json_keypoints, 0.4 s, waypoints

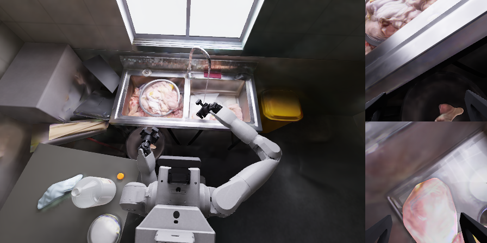R 646 -135 -14, 31 43 -85, 81 -58 0, 78. L 446 242 -5, 80 -2 -60, -35 -83 -44, 89. Camera 44 -16 1124, 40 2 -91, 5 -100 0
{"right": {"points": [609.1, -186.9, 87.4, 606.2, -106.7, -14.4, 685.6, -163.8, -14.6]}, "left": {"points": [350.4, 244.7, 67.7, 426.7, 196.7, -28.5, 465.4, 287.2, 19.1]}}

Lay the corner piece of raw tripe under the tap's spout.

{"right": {"points": [665.1, -194.4, 47.3, 635.5, -129.5, -61.1, 722.6, -175.6, -67.5]}}
